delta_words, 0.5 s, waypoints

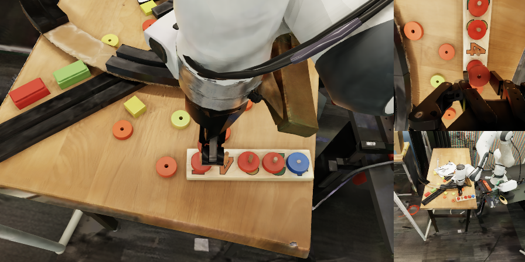R 21 452 213, -1 100 2, -3 2 -100, 35. Camera 544, 0 89 46, 100 0 0

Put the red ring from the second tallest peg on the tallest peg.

R left 8 down 6 near 4 tipnear 1 ccw 1 close 15
